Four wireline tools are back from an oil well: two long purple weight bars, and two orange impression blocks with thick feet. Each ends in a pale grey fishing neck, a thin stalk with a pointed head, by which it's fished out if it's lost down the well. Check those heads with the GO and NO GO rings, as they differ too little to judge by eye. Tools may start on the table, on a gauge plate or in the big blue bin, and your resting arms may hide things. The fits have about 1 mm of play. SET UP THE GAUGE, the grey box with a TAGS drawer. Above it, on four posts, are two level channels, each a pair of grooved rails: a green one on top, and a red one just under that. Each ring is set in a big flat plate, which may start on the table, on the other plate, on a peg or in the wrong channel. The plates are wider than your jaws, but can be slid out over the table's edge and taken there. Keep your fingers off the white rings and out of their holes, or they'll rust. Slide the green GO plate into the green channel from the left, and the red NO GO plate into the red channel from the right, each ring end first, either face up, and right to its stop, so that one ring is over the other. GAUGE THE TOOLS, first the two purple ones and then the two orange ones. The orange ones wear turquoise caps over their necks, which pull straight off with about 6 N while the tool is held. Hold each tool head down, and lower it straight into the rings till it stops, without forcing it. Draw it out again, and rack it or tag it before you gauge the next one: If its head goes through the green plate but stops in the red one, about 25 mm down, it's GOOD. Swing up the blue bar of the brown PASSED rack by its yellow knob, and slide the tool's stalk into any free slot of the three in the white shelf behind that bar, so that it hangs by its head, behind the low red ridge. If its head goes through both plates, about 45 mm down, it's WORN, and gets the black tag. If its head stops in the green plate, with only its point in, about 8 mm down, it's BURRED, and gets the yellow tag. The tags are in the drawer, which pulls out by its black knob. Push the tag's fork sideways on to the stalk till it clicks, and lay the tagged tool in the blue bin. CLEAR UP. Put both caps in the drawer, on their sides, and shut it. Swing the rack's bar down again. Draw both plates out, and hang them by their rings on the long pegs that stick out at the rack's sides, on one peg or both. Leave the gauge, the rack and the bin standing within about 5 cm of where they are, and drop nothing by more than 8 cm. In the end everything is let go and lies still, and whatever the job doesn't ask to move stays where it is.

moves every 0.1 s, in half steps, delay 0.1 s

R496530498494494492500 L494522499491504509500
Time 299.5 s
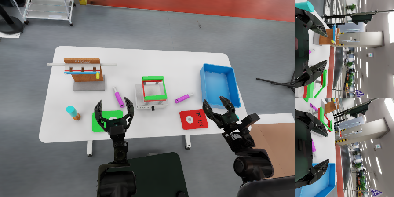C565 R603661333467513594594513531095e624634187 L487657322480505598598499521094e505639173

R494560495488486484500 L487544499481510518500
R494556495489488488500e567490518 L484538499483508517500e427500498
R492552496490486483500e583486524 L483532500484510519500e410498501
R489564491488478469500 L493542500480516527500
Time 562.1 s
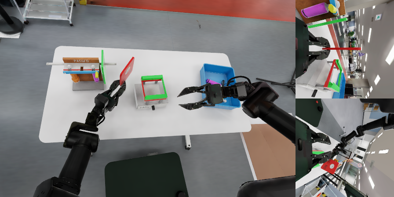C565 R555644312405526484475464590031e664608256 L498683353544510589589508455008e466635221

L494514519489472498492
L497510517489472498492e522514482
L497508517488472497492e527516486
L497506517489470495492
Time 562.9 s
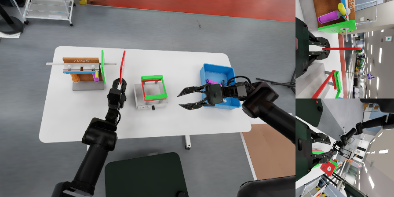C565 R555644312405526484475464590031e664608256 L494689359507525596600501492008e473640218

L504498509493482497492
L504494512495482496492
L495498513492476499492
L503494510496486498492
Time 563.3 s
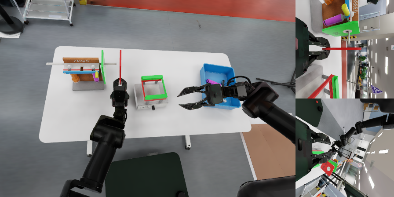C565 R555644312405526484475464590031e664608256 L493692360492532594600501508008e477641219

L507486510
L497492507
L498492504
L498492504
L498494504
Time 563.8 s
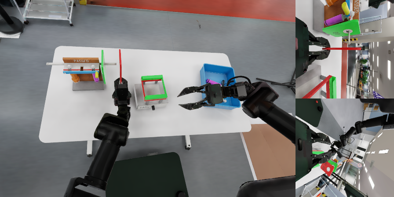C565 R555644312405526484475464590031e664608256 L493691360489534594599500512008e480641220

L500496503
hold
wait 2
L490498497
L481498491
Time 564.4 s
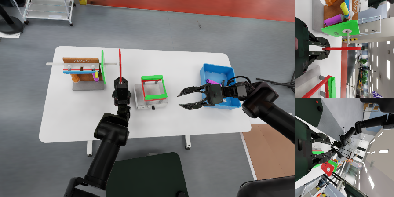C565 R555644312405526484475464590031e664608256 L493690361489533594599499512008e479641220

L470502489
L467506489
L478504493
L482502496
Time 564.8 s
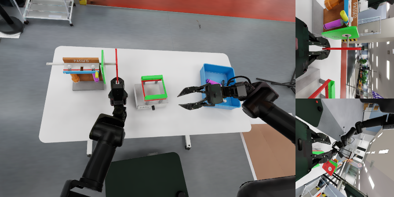C565 R555644312405526484475464590031e664608256 L488690360489533594599499512008e477641219

L484504494e480494500
L479504495e479494498
L483504497
L489506498
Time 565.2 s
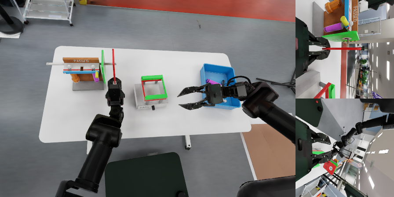C565 R555644312405526484475464590031e664608256 L485690359489533594599499512008e474640218

L488510497
L485512496
L489508498
L493504497
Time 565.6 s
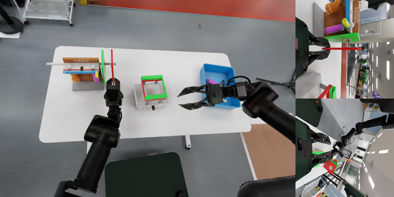C565 R555644312405526484475464590031e664608256 L483692359489533594599499512008e474640218

hold
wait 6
L500502500498502501514
L500502500498502501512
L500500500500500500510
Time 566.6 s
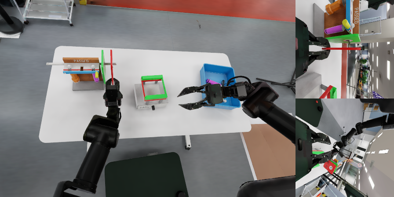C565 R555644312405526484475464590031e664608256 L483692359489533594599500511012e473640218

hold
hold
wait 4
L503494476
L505486455
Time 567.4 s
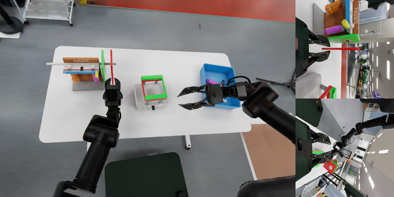C565 R555644312405526484475464590031e664608256 L483691358489533594599500512019e473640217

L503486446
L501490453
L502492462
L499494478
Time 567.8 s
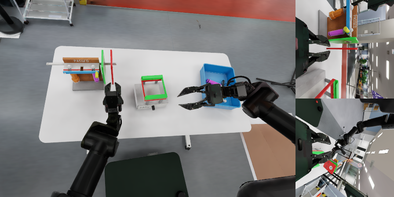C565 R555644312405526484475464590031e664608256 L484688350489533594599499512019e469639209

L500496483
L499492481
L499494481
L498496484
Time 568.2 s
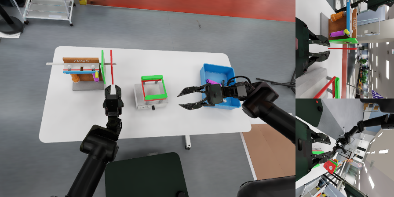C565 R555644312405526484475464590031e664608256 L485687346489533594599499511019e468639206

L498496484
L498496484
L500496486
L499496491
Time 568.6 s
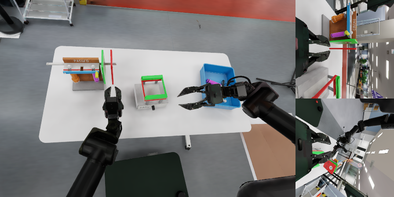C565 R555644312405526484475464590031e664608256 L485686343489533594599499511019e467638203

L499498496
L496498498
hold
hold
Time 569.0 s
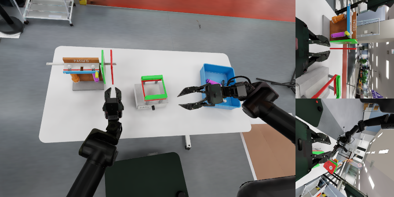C565 R555644312405526484475464590031e664608256 L485686342489533594599499511019e466638202

hold
hold
hold
hold
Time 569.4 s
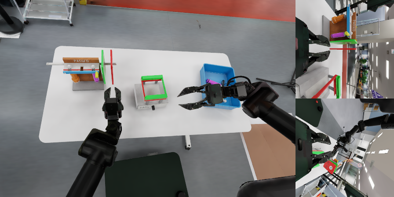C565 R555644312405526484475464590031e664608256 L485686342489533594599500511019e466638202

hold
hold
hold
hold
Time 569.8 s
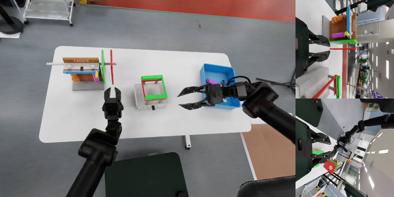C565 R555644312405526484475464590031e664608256 L484686342489533594599500511019e466638202

hold
hold
hold
hold
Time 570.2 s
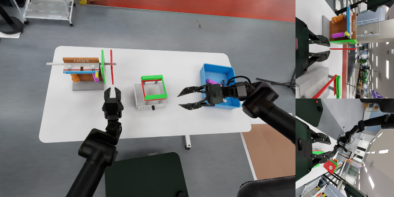C565 R555644312405526484475464590031e664608256 L484686342489533594599500511019e466638202

done
